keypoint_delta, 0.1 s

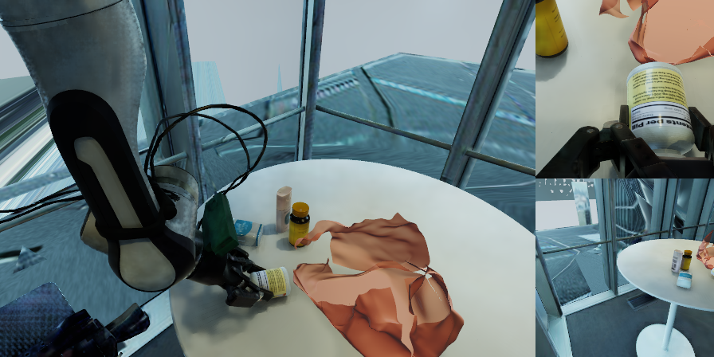R -6 512 425, 75 63 18, 24 -1 -97, 56. Camera 544, 0 53 85, 100 0 0

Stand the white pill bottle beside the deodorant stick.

R492483501509501460489502538
